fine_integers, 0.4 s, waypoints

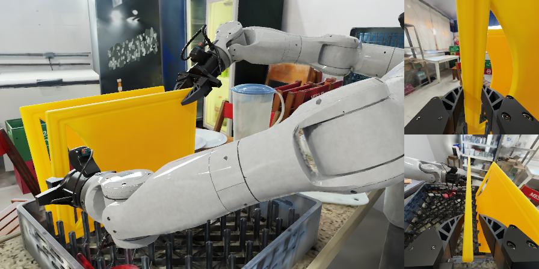R 513 289 282, 5 82 -57, 100 -1 7, 32. L 526 622 171, 99 -1 -15, -1 -100 0, 32. Camera -83 866 460, 64 -71 -31, -74 -67 1
51268,28866,28208,-16338,-16869,-9320,3224,52609,62235,17082,23750,-159,20471,3249

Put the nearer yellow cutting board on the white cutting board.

51244,29040,27967,-16356,-16847,-9295,0,52630,62414,17250,23736,-88,20547,0
